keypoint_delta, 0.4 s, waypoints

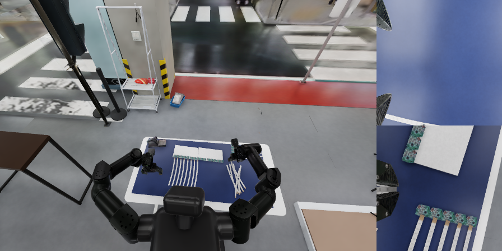R 340 1256 673, -6 95 29, 99 1 16, 9. L -294 1247 541, 0 100 0, 100 0 -3, 95. Camera 1308, -1 76 65, 100 2 0

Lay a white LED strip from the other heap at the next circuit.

R461495460474501473454500496 L501500500499500500499500499
